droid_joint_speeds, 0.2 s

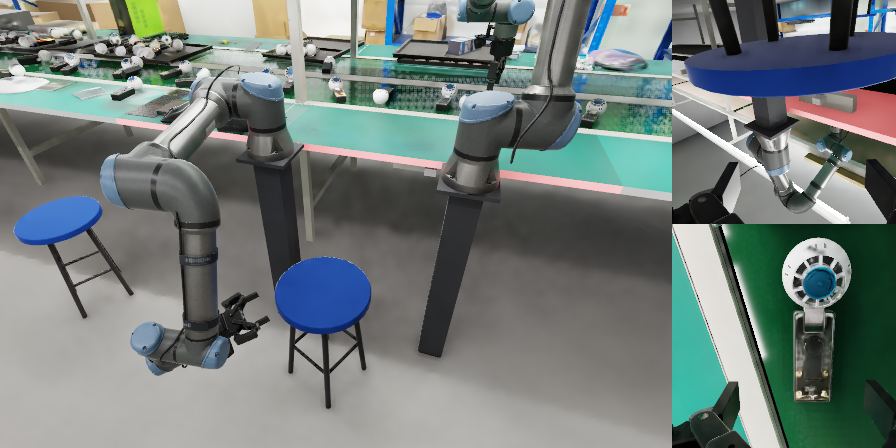R joints -80 -105 -108 -57 90 -67, 554 -344 862, -1 0 -100, 97 -24 -1, 88. L joints -262 -186 -61 -132 142 -12, -371 180 490, 69 -69 20, 69 72 7, 88. Camera -962 -248 1304, 75 26 -61, 32 -95 -2

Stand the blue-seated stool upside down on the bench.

[0.00, 0.00, 0.00, 0.00, 0.00, 0.00, 0.00, 0.05, -0.87, 0.96, -0.57, -0.04, -0.42, 0.00]
